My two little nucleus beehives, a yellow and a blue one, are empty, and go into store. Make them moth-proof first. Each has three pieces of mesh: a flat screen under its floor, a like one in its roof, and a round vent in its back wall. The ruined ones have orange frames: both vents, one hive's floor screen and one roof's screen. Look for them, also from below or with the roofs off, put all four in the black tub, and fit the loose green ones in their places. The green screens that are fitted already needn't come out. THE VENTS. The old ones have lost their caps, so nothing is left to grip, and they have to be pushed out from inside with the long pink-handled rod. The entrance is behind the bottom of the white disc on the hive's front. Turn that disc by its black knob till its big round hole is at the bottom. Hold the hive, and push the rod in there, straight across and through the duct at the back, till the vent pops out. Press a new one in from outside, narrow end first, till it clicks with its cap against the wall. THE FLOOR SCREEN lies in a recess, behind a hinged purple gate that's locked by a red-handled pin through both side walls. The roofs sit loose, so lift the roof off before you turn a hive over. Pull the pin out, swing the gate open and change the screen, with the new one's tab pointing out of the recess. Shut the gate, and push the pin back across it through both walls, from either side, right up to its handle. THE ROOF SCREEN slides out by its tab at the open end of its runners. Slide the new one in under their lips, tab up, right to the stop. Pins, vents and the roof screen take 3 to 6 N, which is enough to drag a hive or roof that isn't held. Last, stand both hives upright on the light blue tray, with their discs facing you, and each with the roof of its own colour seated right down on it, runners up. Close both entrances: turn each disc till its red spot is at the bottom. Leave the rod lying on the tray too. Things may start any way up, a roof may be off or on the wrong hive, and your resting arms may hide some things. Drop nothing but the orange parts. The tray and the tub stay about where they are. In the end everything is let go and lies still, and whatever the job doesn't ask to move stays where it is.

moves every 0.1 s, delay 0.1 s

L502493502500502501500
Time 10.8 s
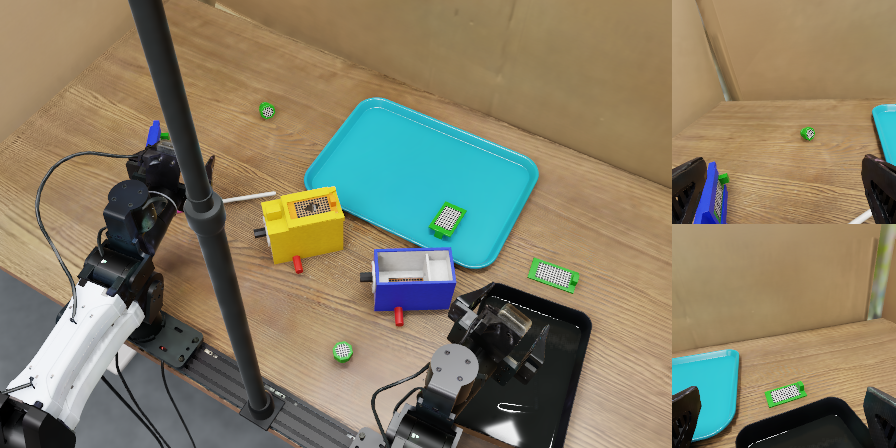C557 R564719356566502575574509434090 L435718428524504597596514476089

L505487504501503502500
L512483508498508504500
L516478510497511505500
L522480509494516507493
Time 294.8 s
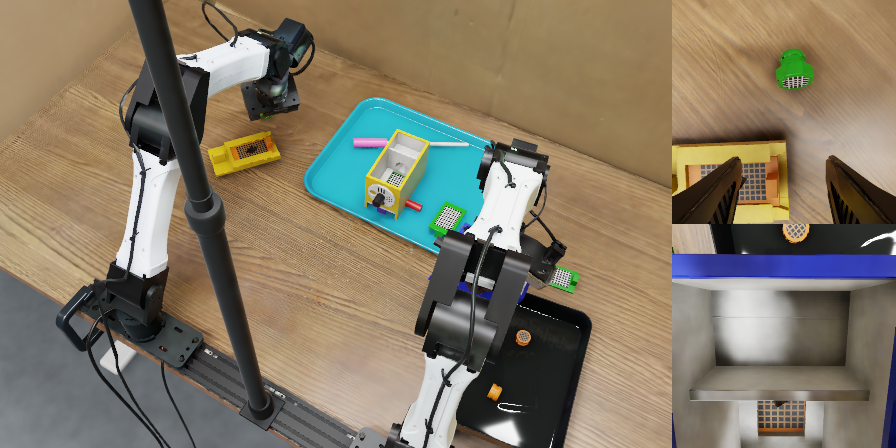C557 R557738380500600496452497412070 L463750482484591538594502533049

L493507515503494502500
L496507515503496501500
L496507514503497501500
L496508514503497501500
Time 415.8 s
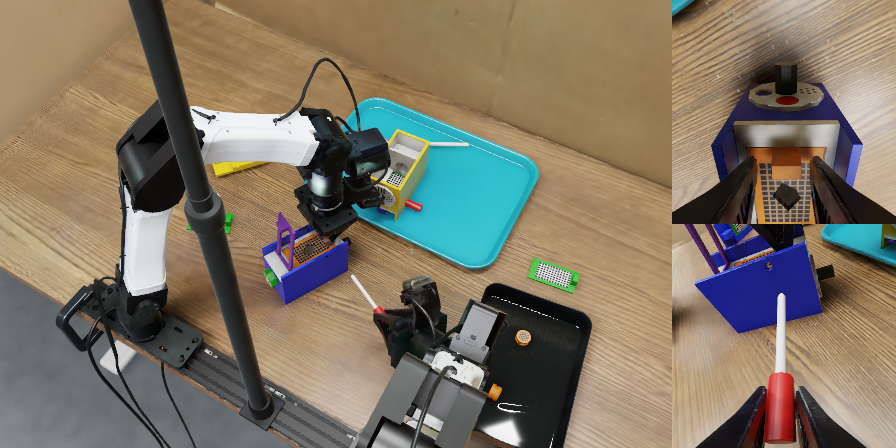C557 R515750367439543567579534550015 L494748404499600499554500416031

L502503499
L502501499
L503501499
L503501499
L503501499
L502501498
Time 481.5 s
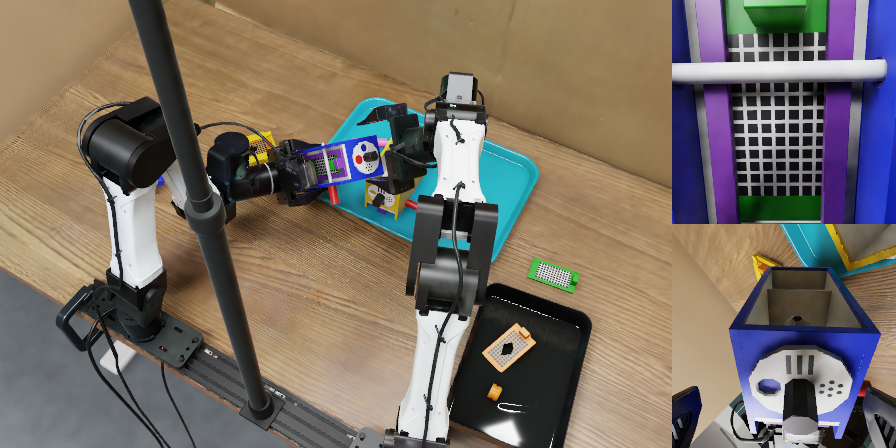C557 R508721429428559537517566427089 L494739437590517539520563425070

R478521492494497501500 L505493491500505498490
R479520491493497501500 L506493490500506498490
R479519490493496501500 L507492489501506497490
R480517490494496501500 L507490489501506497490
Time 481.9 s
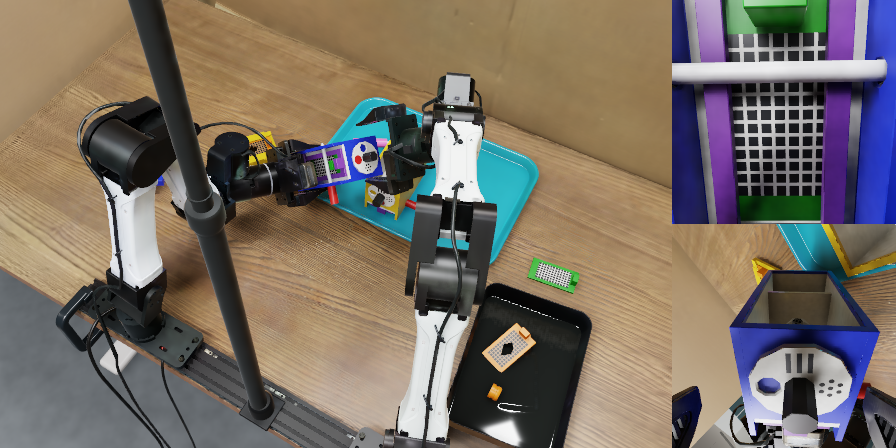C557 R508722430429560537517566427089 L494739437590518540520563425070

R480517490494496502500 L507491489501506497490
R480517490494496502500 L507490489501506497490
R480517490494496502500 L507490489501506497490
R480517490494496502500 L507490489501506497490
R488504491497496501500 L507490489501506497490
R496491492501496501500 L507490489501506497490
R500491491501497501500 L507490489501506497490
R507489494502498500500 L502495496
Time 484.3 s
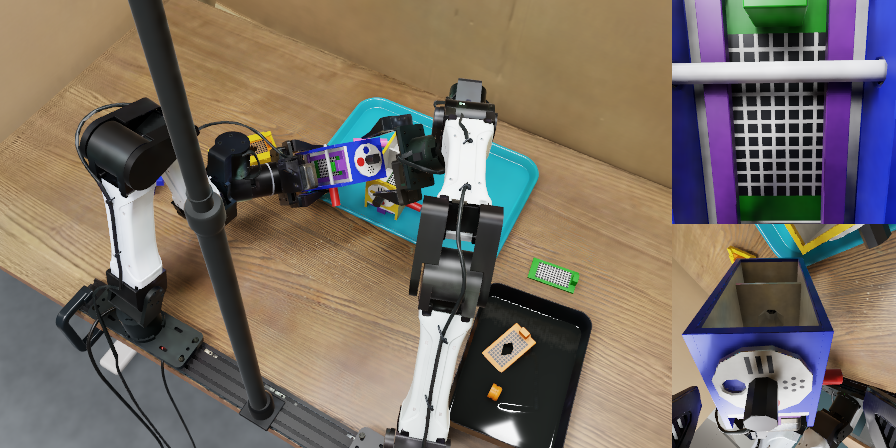C557 R511721422427562530519560422090 L496737435592515535518563424070

hold
hold
hold
hold
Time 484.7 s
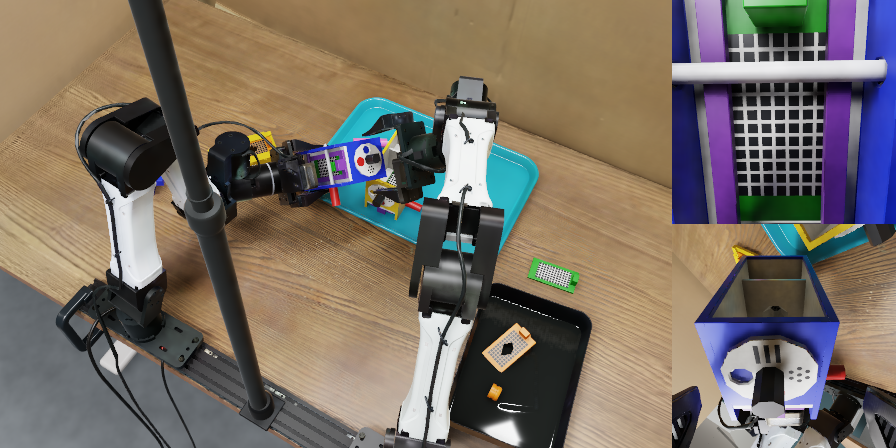C557 R511720422427562530519561423090 L496737435592515535518563425070

hold
hold
R500502499
R500502499
R500502499
R500502499
R500502499
R500502499
R500502499
R500502499
R500502499
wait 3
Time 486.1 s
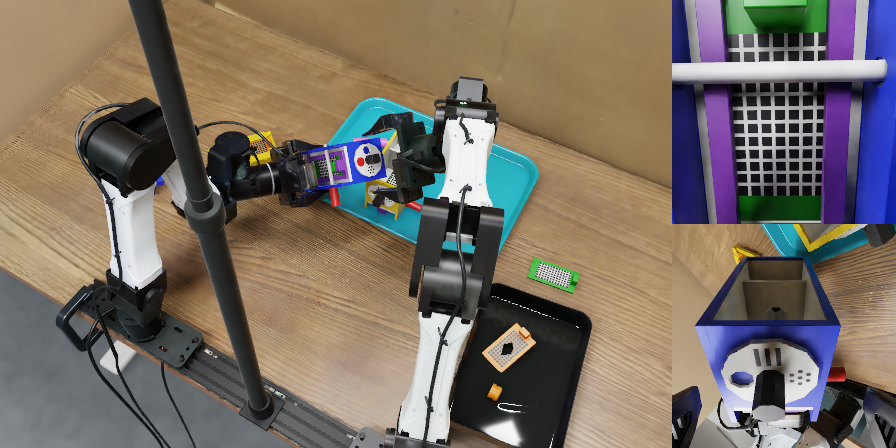C557 R511720422428562531519561423090 L496737434593515535518563424070

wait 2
R497503501499499501500
R494504502
R492506502
R491508503
R491510501497499501500
R491507502498499501500
R491505504500498501500
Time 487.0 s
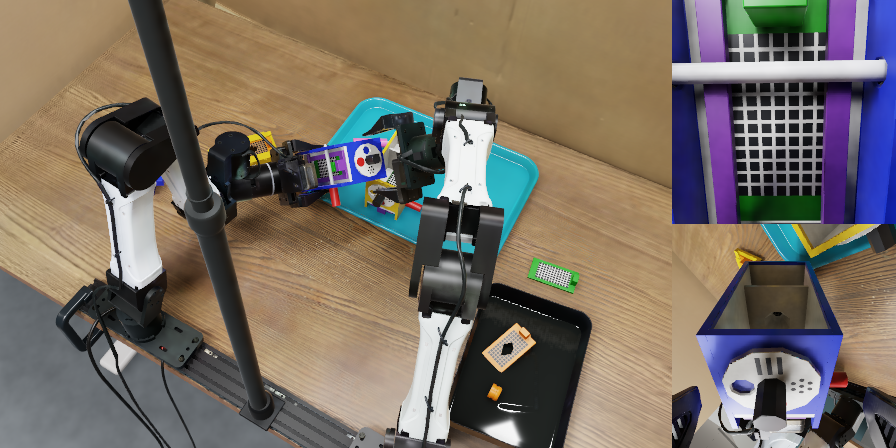C557 R511721423428561532519562423090 L496737434593515535518563424070

R491506503
R491506502499498502500
R491506501498498502500
R491507500497498502500
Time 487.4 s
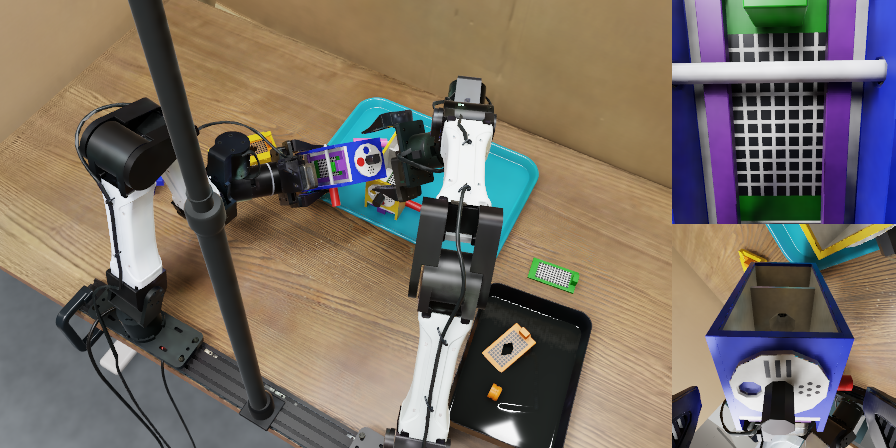C557 R511720424428561533519563425090 L496737434593515535518563424070

R491507500498498502500
R491506500498498502500
R493507500498498502500
R496506500498499502500
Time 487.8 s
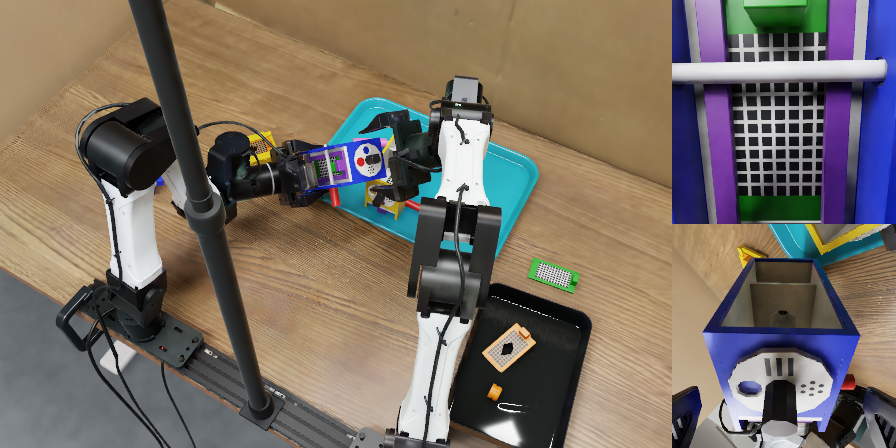C557 R509720424427561532519563425090 L496737434593515535518563424070

R498507501
R499506501
R499503500
hold
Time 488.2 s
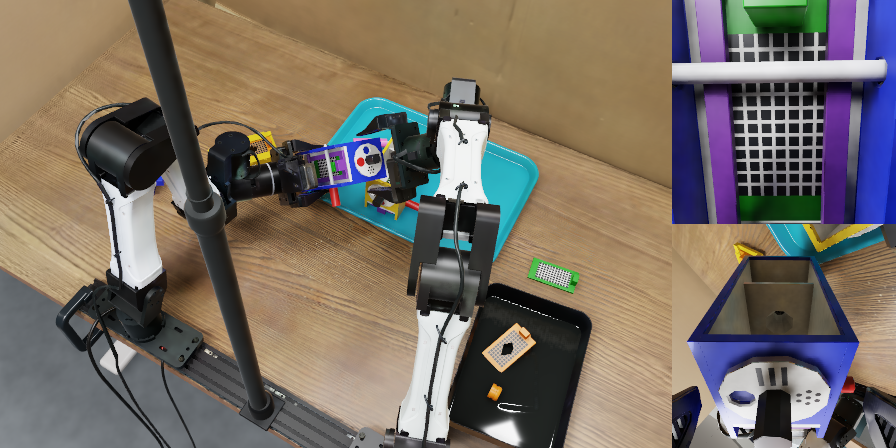C557 R508722424426560531519562424090 L496737434593515535518563424070

hold
R500502501500500499500
R500504502499501498500
R497506503
R494507505
R492509505499501499500
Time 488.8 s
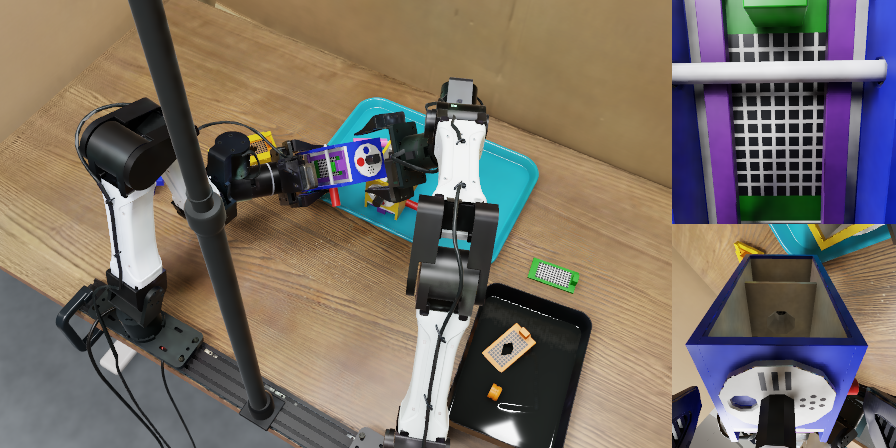C557 R507722425426560531519563424090 L496737434593515535518563424070

R493511504
R495512502
R498509501
R498508502
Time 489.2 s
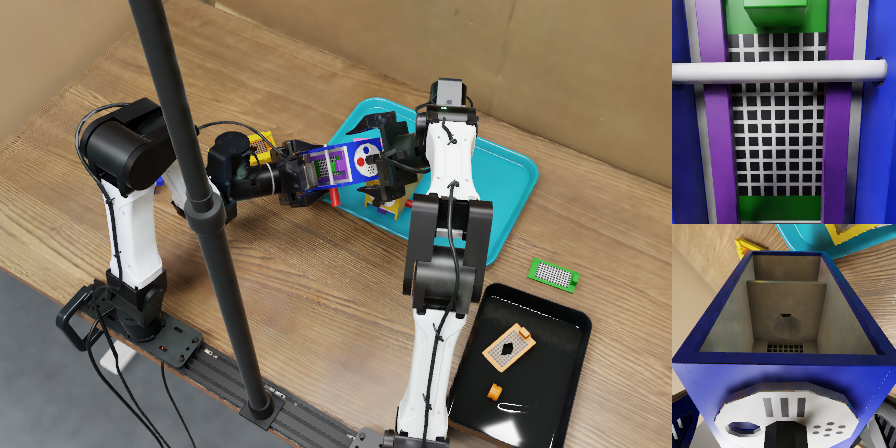C557 R504724426425559531519563424090 L496737434593515535518563424070

R497508503499501499500
R497509503
R497509501
R498508501
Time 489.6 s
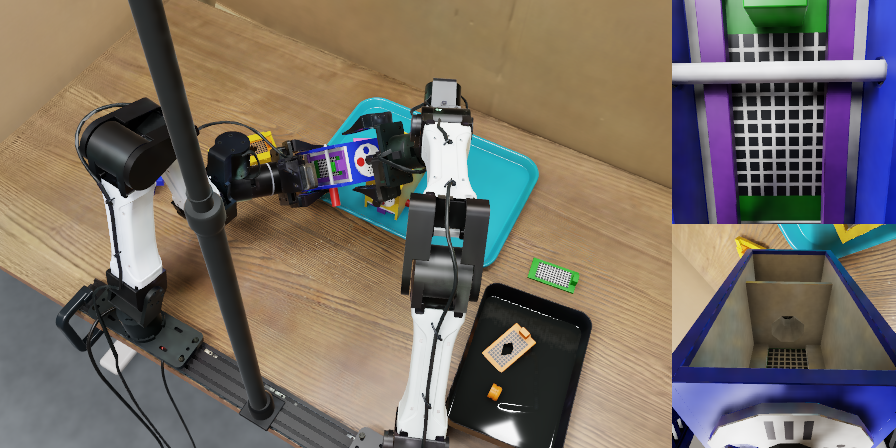C557 R502725427425559531518563424090 L496737434593515535518563424070

R500506501
R501506501
R502506500
R503505500
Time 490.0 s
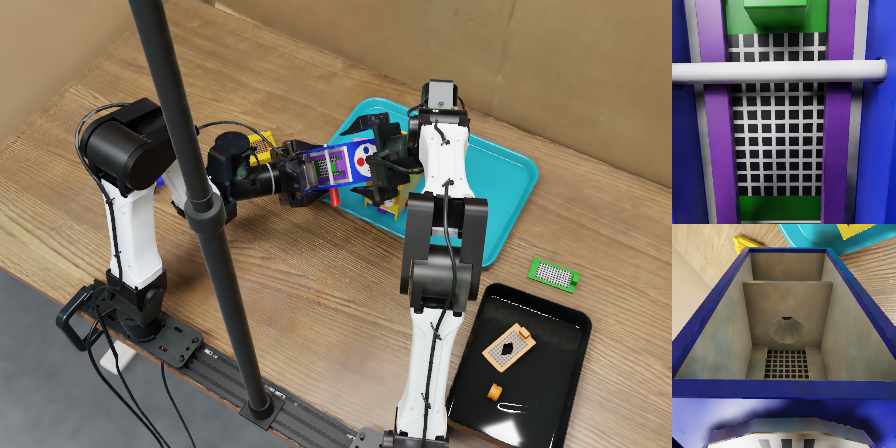C557 R501725427425559530518563424090 L496737434593515535518563424070

R502505500
R503505500
R502504500
R502503500
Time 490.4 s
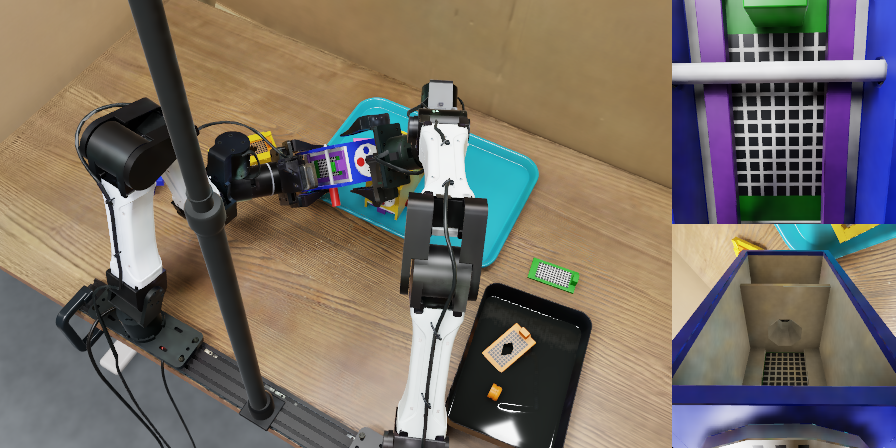C557 R502726427426559530518562424090 L496737434593515535518563424070

R501502500
hold
hold
hold
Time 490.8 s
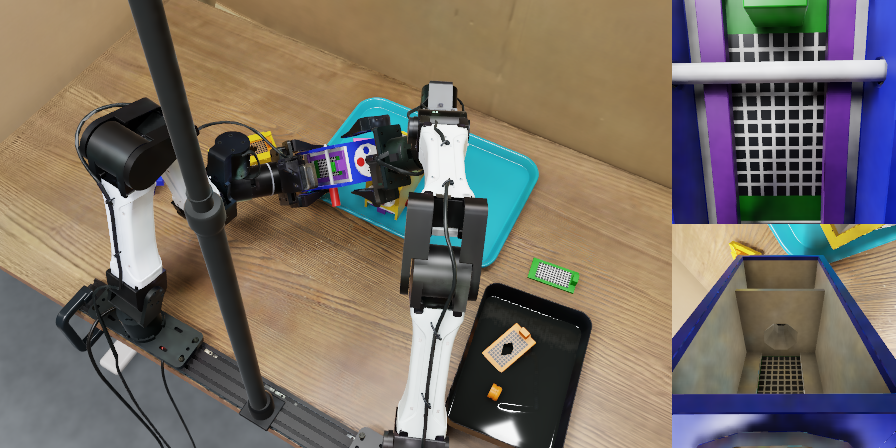C557 R502727427426560530519562423090 L496737434593515535518563424070

hold
R500499501500499500460
R500499500500499500460
R500499501500500500460
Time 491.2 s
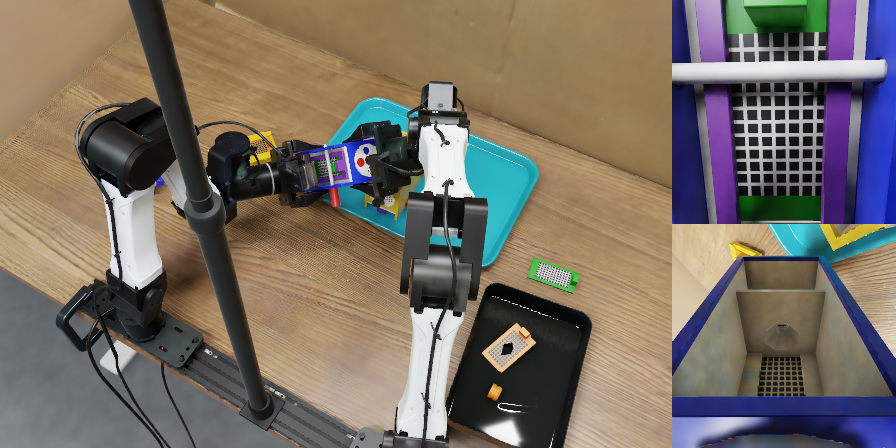C557 R502727427426560530518561423070 L496737434593515535518563424070

R500498500500500500460
R500498500500500500460
hold
hold
hold
R500498501
R500498501
R500498501
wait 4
L500500500500500499520
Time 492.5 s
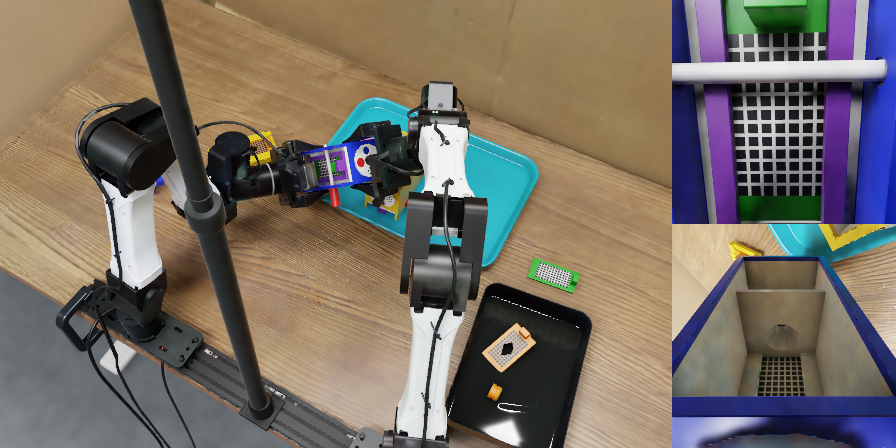C557 R502727427426560530519561423070 L496737434593515534518563424070

L500500500500500500520
L500501500500500500517
R499496501 L499507500
R499495501 L499506500
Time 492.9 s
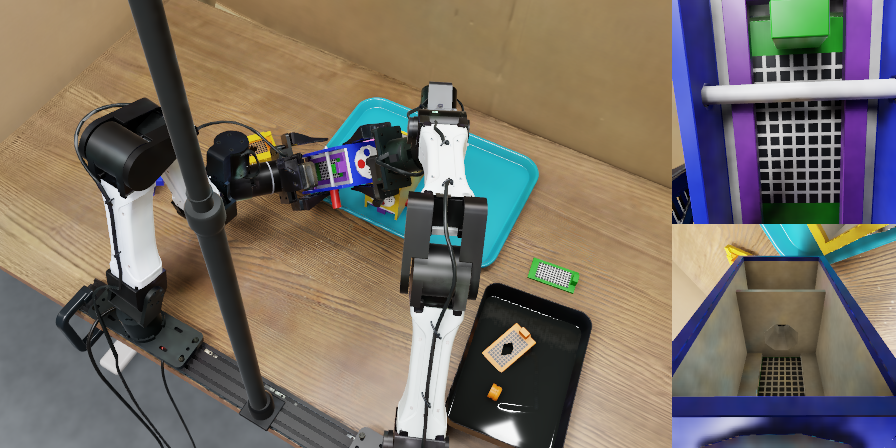C557 R502728427427562530519560422070 L496735435593513535519564426089

R499495501 L500506499
R499495501 L500506499
R499496501 L500506499
R499495501 L499506500
R499496501 L499505500
R499496501 L500505499
R499496501 L500504499
R499496500 L495505494
R499496500 L491506490498500501500
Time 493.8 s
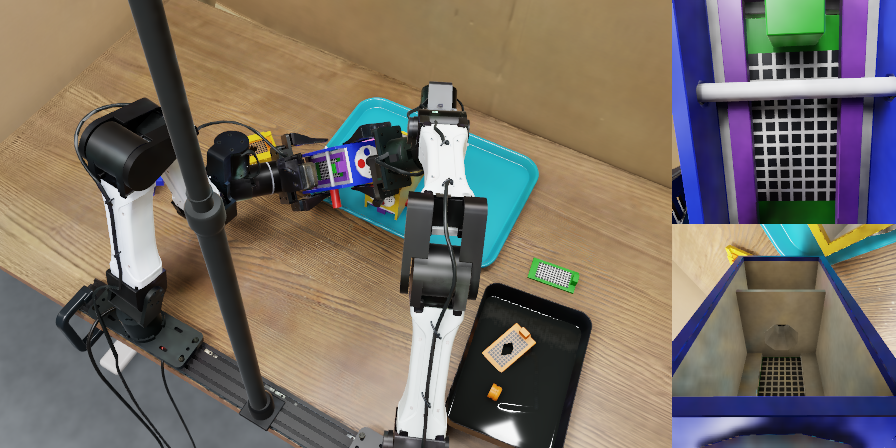C557 R502728427427561530519560423070 L496735434593514535519564425089

R499497500 L486506487
R499497500 L484503487
R500497500 L477498488499500501500
R500498500 L472498487498500501500
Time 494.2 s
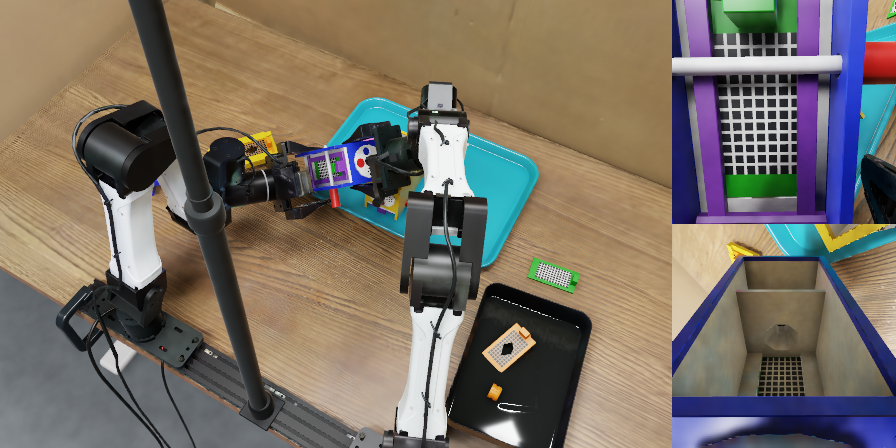C557 R502727427426560530519561423070 L493738431593517534517561423089

L472492489501500499500
L476487492504501498500
R509488494503500498490 L482489495504502498500
R517478488506501496490 L487493496503502499500
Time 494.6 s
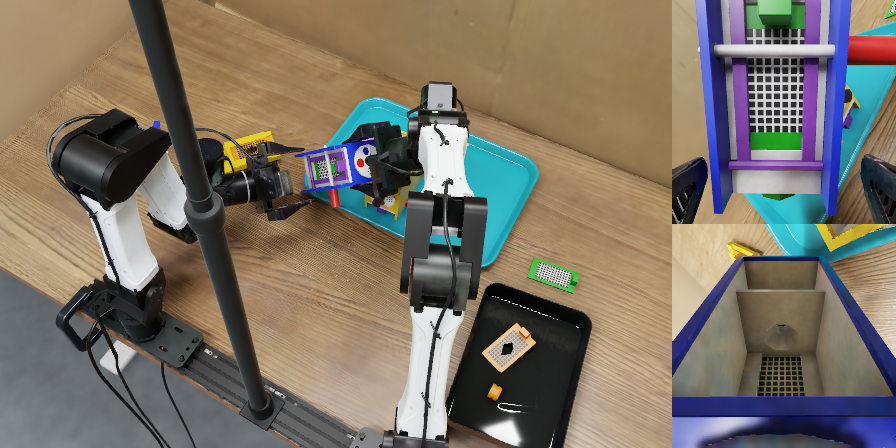C557 R502727427426560530519561423070 L485736430592516535519561423089

R518468479509500492490 L492499495
R519459471511500489490 L494500495
R515468474509500489490 L495499495
R513474473509500488490 L495499496
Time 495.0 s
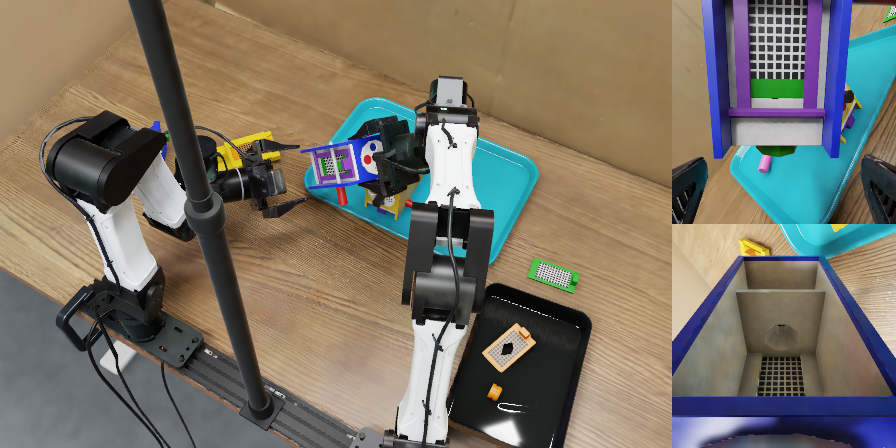C557 R505717423429561534522566428070 L483735430593515534518562424089

R515482470507500486490 L495499496
R518482466506501484490 L495500497
R521476466509501482490 L497500498
R523474466512501480490 L498500499
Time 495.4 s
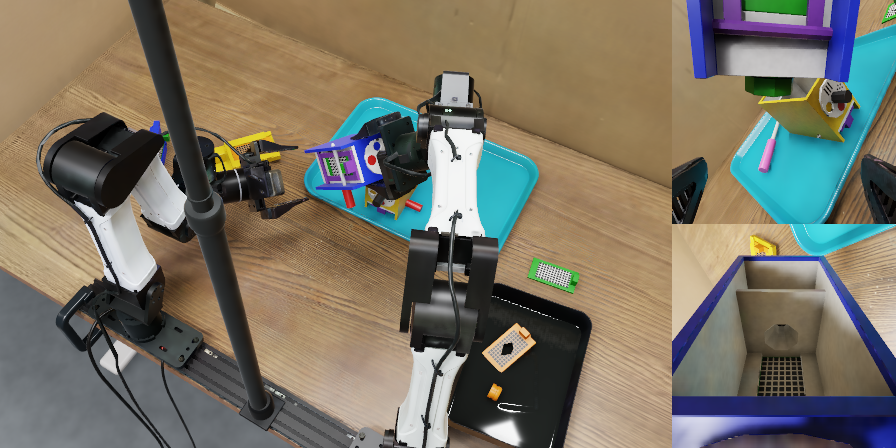C557 R507707413436566540531570435070 L482735429593515534518562424089

R521482471510501482490
R523486471509501480490
R526490471509502477490
R529493472511503474490
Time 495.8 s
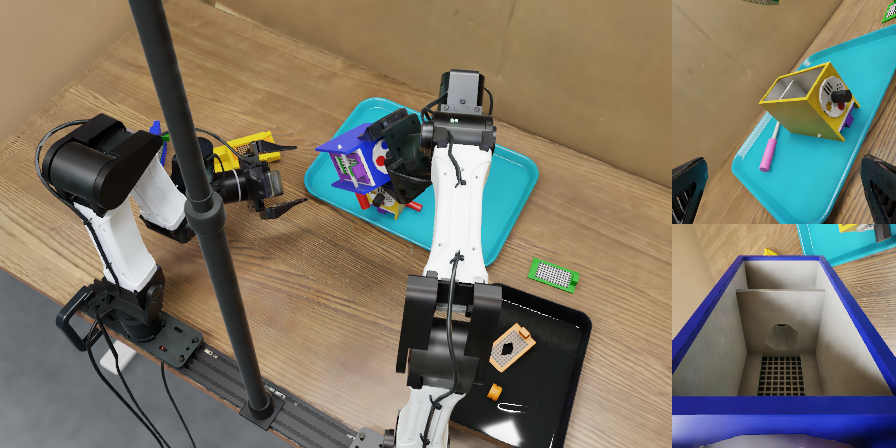C557 R511698405447569549543572445070 L482734429593514534518563424089

R532492475513503473490
R531498479513503472490
R530503485512503471490
R530509488511504471490
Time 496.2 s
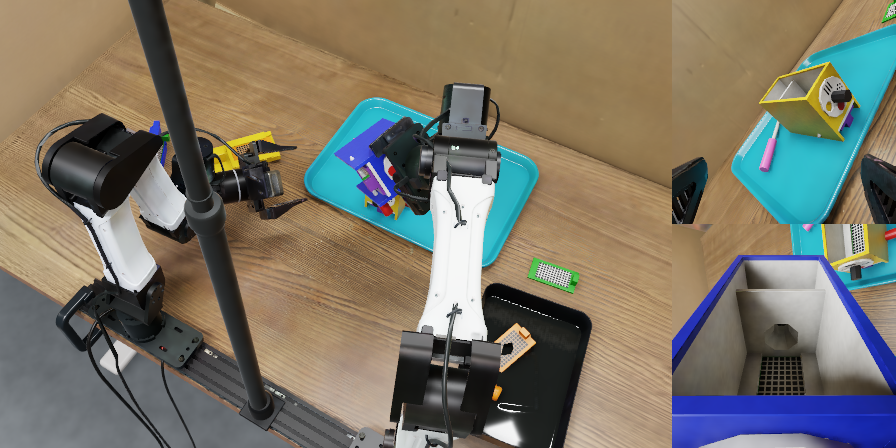C557 R516692398460570560557570456070 L482734429593515534518563424089

R530512491511505470490
R530514492510506470490
R529515493510506470490
R532518495509508470490
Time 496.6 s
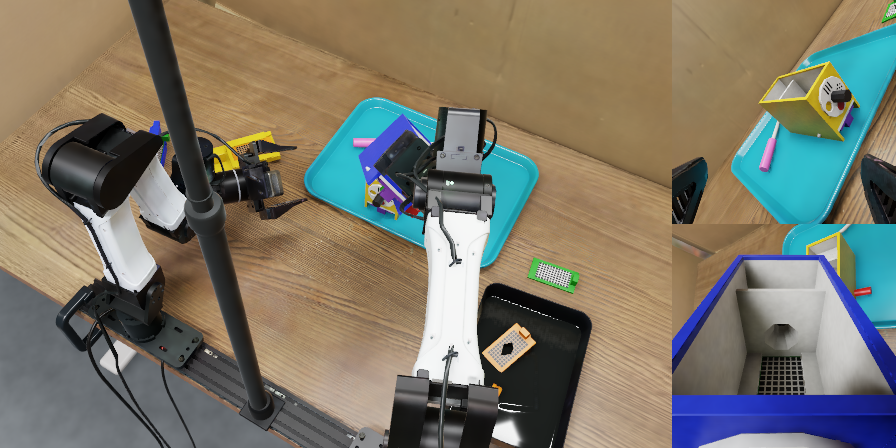C557 R522693397478566572572561465070 L482734429593515534518563424089

R534520495508509469490
R537525497506511469490
R538527499506513469490
R538535502504514471490
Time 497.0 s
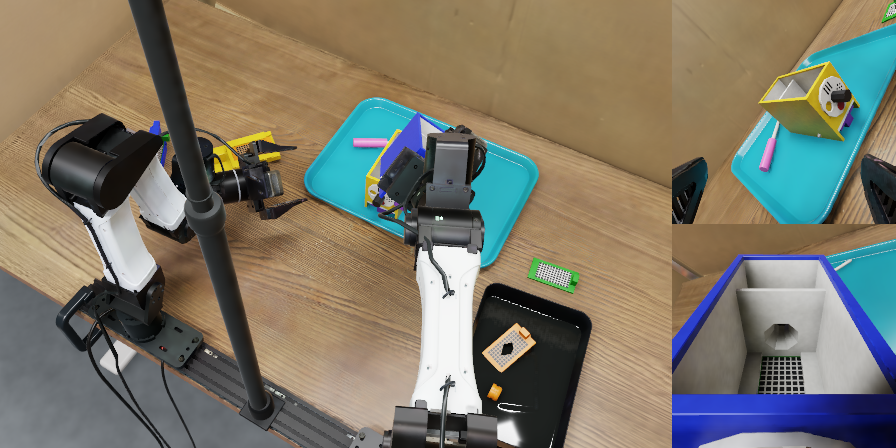C557 R529698398498558582585544471070 L482734429593515534518563424089

R537541504501514472490
R534540503499514476490
R533541505499515478490
R533544508500516480490
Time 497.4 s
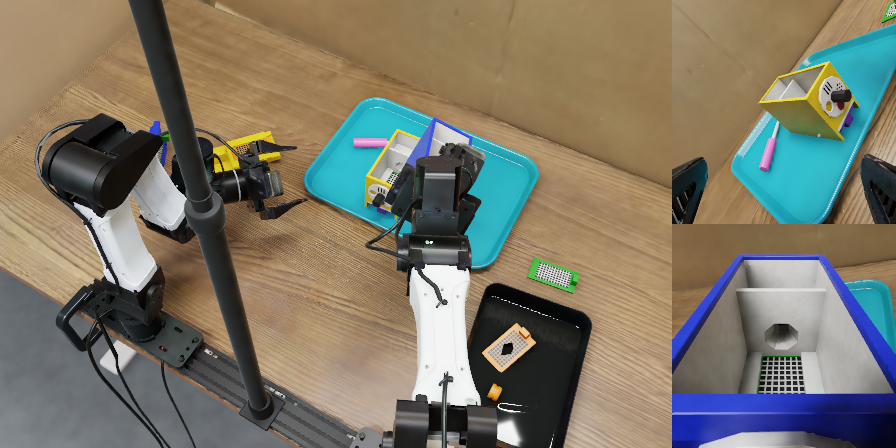C557 R535707402515549586590530467070 L482734429593515534518563424089

R531545506498516482490
R531548504497516483490
R530547506498516482490
R530548507498516482490
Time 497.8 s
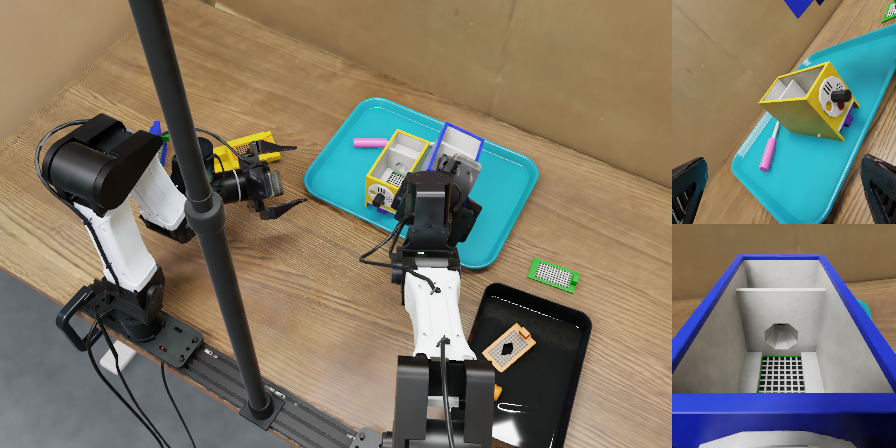C557 R540718409528541587590521462070 L482734429593515534518563424089

R528552506495516483490
R528553505494516484490
R527551505495515484490
R523538498495513487490
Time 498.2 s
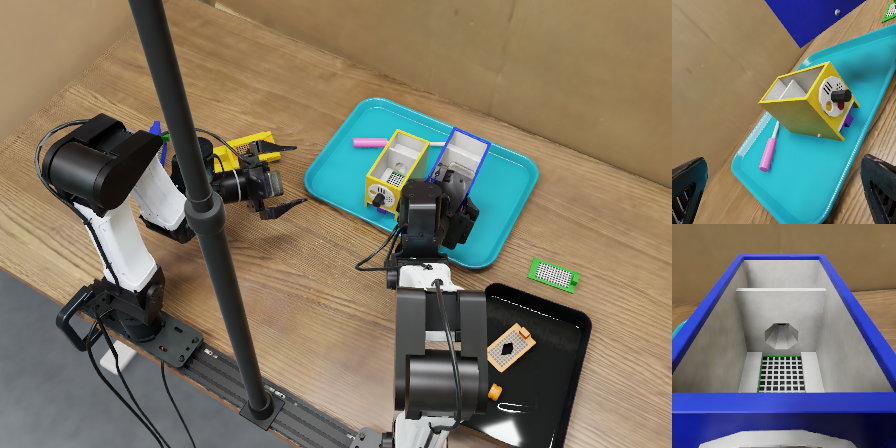C557 R545731416538535586589512456070 L482734429593515534518563424089

R521533502496513488490
R521526510501513488490
R520525515502513488490
R518525509499512490490
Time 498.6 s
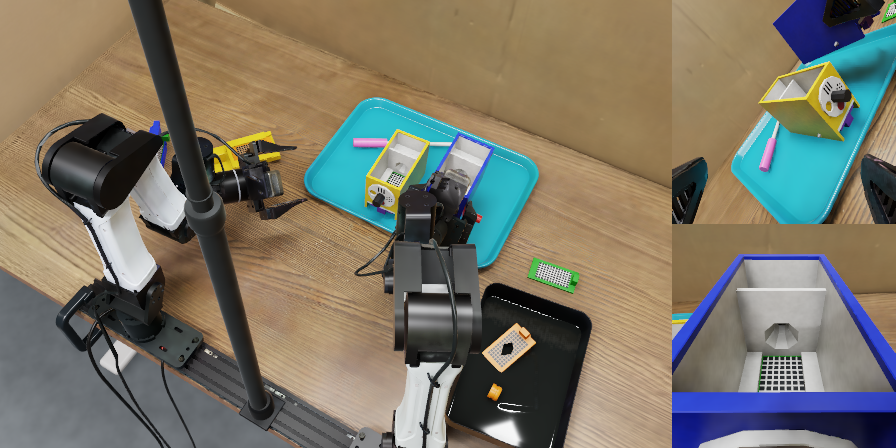C557 R548742421544531584588506452070 L482734429593515534518563424089

R516517503500511492490
R515512499500511493490
R514511497500511494490
R514510496500510495490
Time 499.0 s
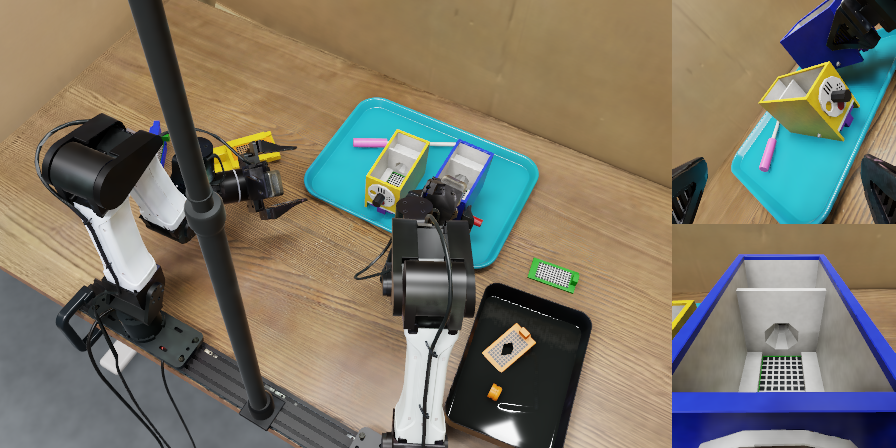C557 R549748423547529583587502450070 L482734429593515534518563424089

R513508496500510495490
R513505495500509496490
R513504495500509496490
R512505495500509496490
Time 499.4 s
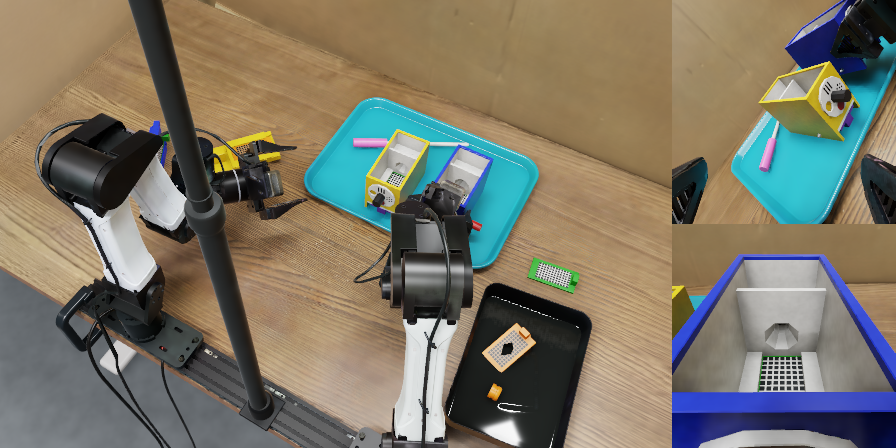C557 R549751424548529583586502449070 L482734429593515534518563424089

R512507495500509496490
R512506494500509496490
R512502494500509496490
R512500494500509496490
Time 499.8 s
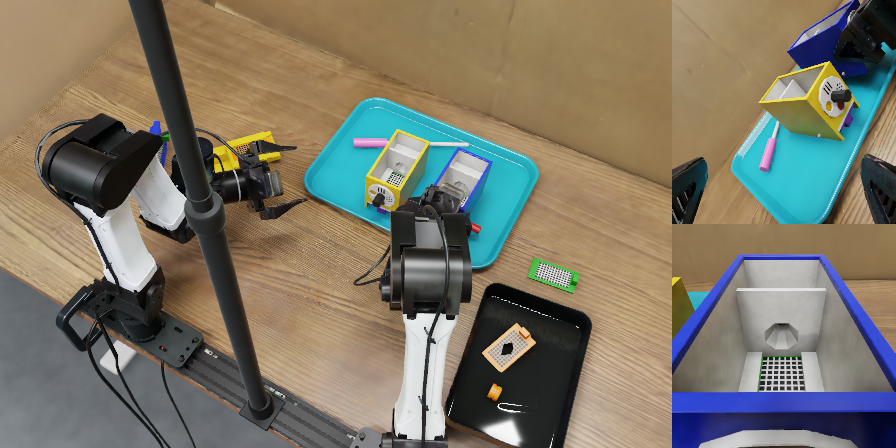C557 R549753424548529583586502449070 L482734429593515534518563424089

R512499494500509496490
R512499494500509496490
R512499494500509496490
R511499495500508496490
R509499496500507497490
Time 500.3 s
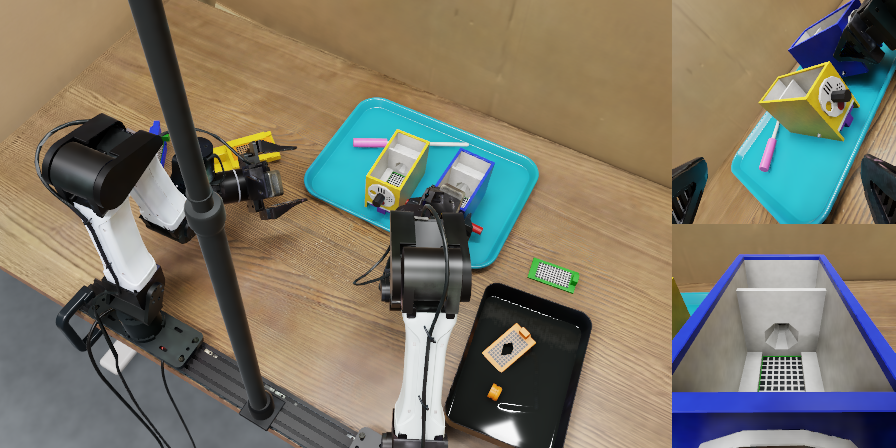C557 R550753423550528582585501447070 L482734429593515534518563424089

R507499496500505498490
R505499497500503499490
R502499498
hold
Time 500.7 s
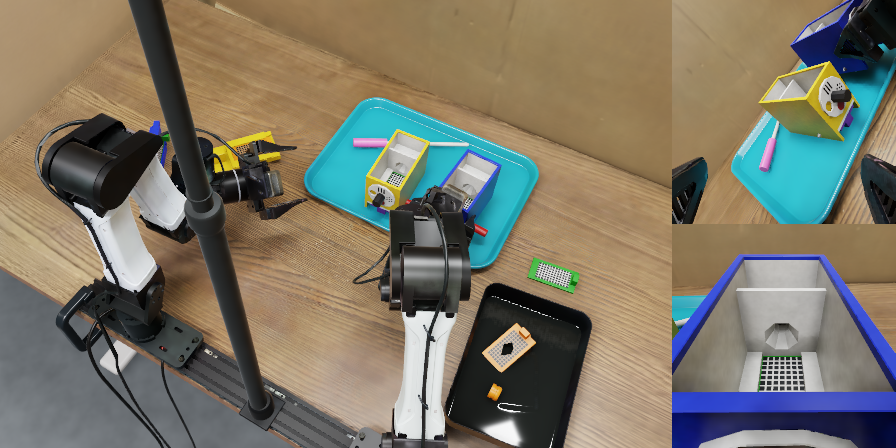C557 R552753422555527579582499443070 L482734429593515534518563424089

hold
hold
hold
R500502500 L499494508502497501500
R501505500500500500490 L499488517504495502500
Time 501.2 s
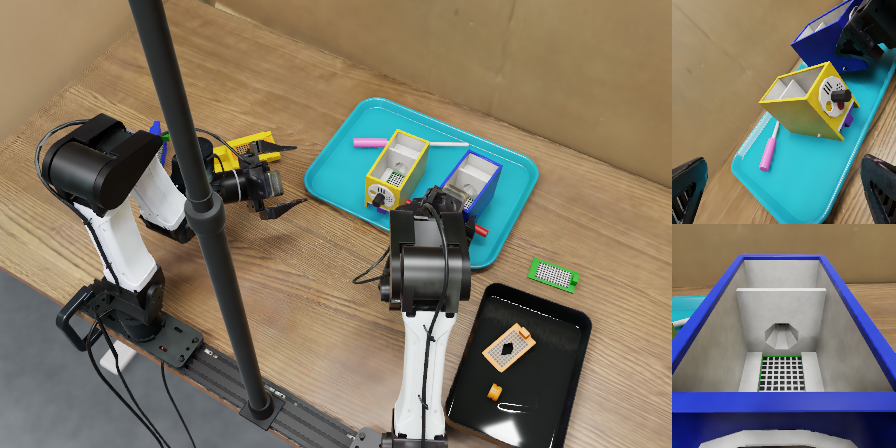C557 R552753422555527579582499443070 L482735429593516534517562423089

R501509500 L493485519504493507500
R502515500500501501490 L489484520503493511500
R502517500 L483483518504493514500
R503515500 L481482519505493517500
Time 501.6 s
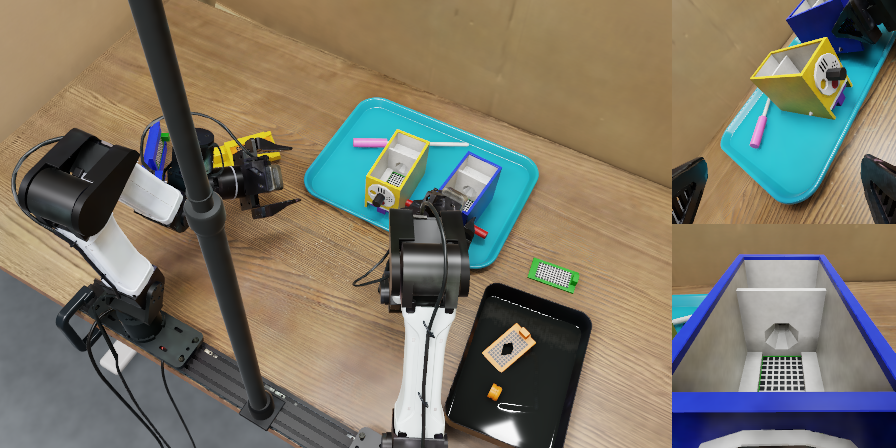C557 R552755422555527579582499443070 L479737431588529536514557419089

R502510501 L479484520505493519494
R502506501 L479484521505493520494
R502504501 L478485523505493521493
R502504500 L478487523504493522500
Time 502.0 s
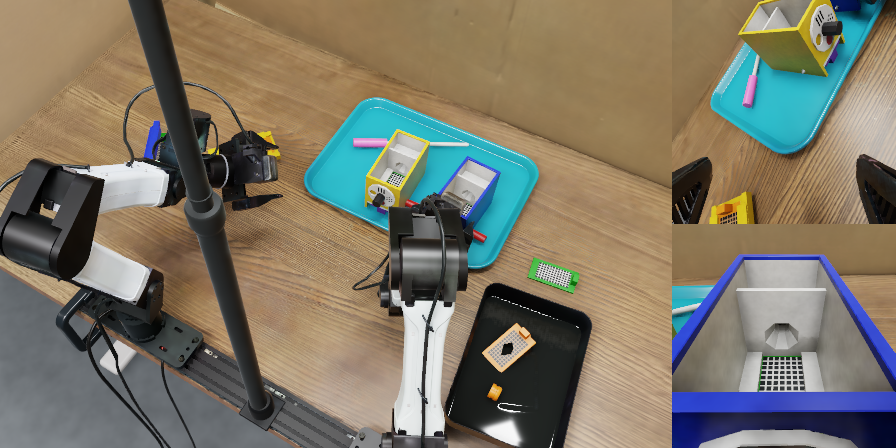C557 R552758423556527579582499443070 L470737432575555537506551414081

R502503500500501500521 L477488523504493522495
R502503500500501500521 L476490523503493523500
R502504500500501500517 L479494521501494523500
R501511496496500501500 L482499519499496524500
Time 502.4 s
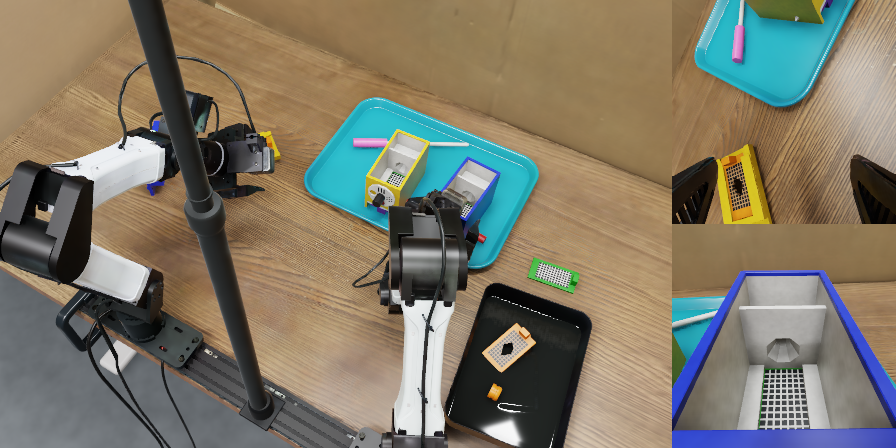C557 R553756424556524579581501442089 L463737435559571538500547412076

R500512495496500501500 L482501518497496524494
R500511495496499501500 L481500518497495524494
R500509496 L481497519498494523494
R500508496 L481497520498492523500
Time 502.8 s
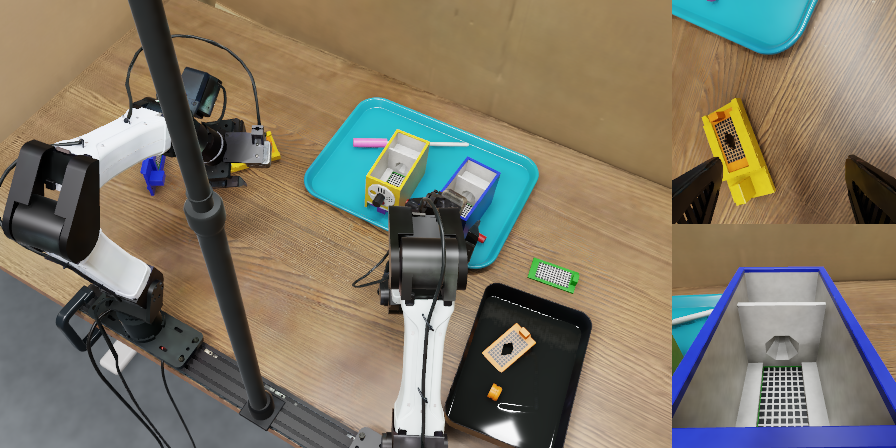C557 R553757424557525579581500442089 L456739437537587532495537407070

R496506491497499501500 L480497520498492523495
R493504485497498501500 L479498519497492524500
R492501483 L478497519497492524500
R490493486 L479497519498492524500
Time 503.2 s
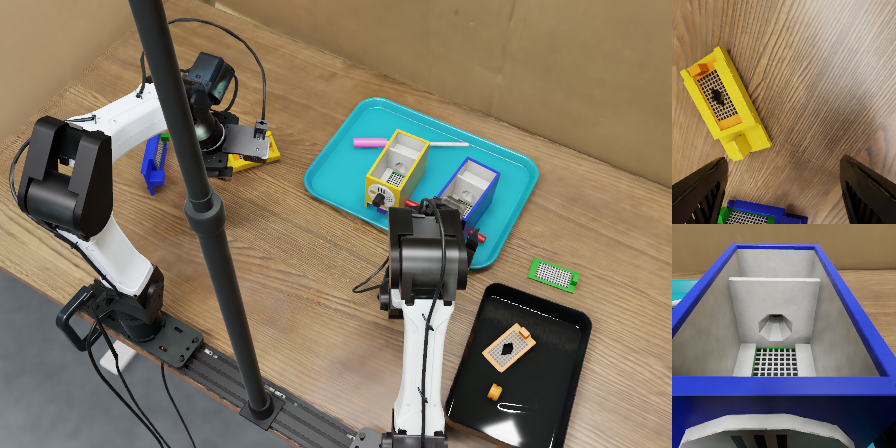C557 R553760420556529577581498442089 L448739440512596526493527404065

R486483487503499500500 L479497519498492524494
R485478484505500500500 L479498519498493524494
R485476486506500499500 L478498519498493524494
R487476489506501499500 L478498519498493525500
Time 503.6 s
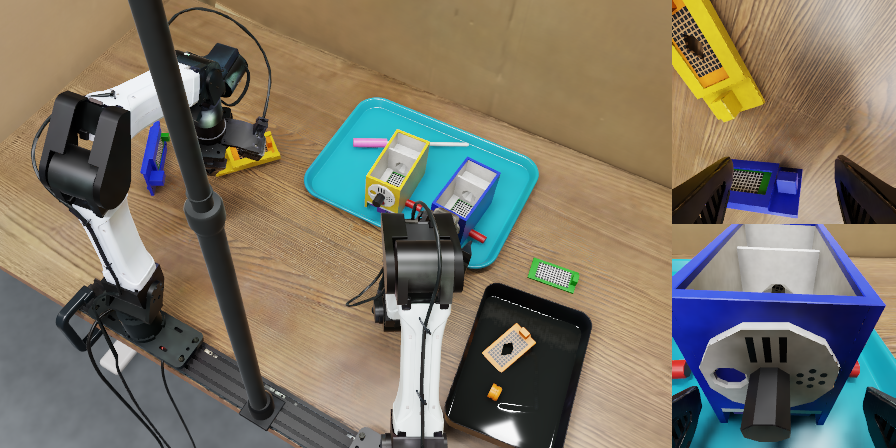C557 R548761415554531578583497444089 L440740442487598517494516402058

R491478494506502500500 L475498520498491525495
R495479496506502500500 L472498520499490525500
R499483498505502500500 L471500520499491524500
R500485498504502500500 L472502519499492523500
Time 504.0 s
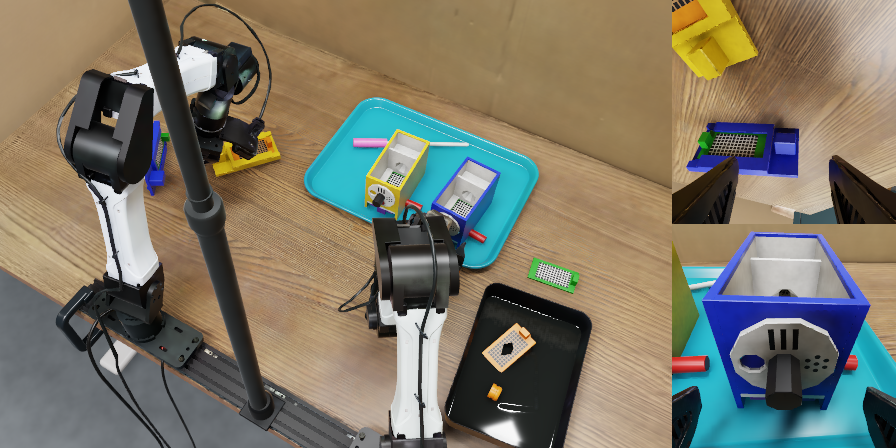C557 R545759413555530578582497443089 L431741446459591506499506400053

R499485499504501500500 L475509515499495518500
R499485499504501500500 L479513510500498513500
R499485499504501500500 L483514506499500510500
R499488500503501500500 L486514503498500508500
